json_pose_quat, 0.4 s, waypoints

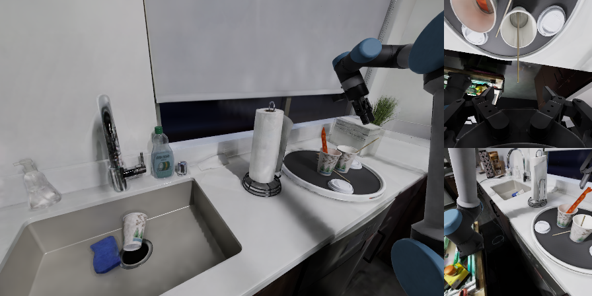R 499 -287 277, -56 -18 -81, 31 -95 -1, 85. Camera 60 566 455, 84 -36 -41, -37 -93 4
{"arm": {"position": [0.499, -0.287, 0.277], "rotation": [0.047, 0.939, 0.152, -0.306], "gripper": 0.085}}

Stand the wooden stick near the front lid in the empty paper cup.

{"arm": {"position": [0.505, -0.285, 0.291], "rotation": [0.047, 0.939, 0.152, -0.305]}}
